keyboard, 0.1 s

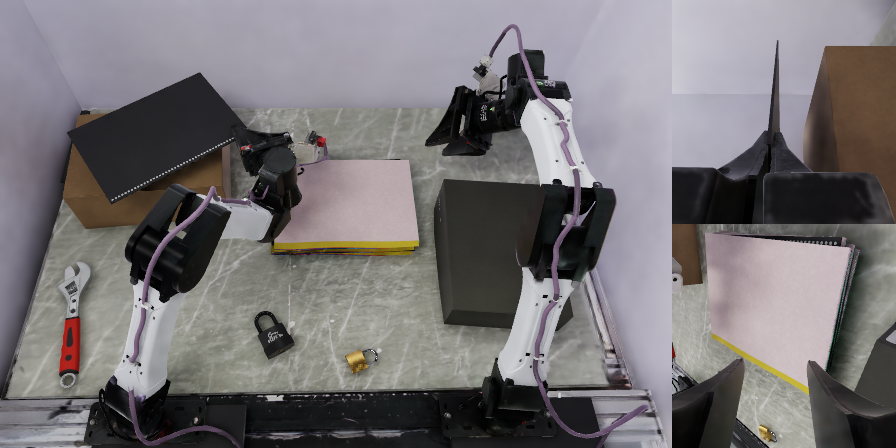R 222 777 666, -63 67 39, 75 65 11, 48. L -174 795 706, -37 0 93, 0 100 0, 2. Camera 971, 2 85 52, 100 -2 0

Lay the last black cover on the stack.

L> d1 r1 x2
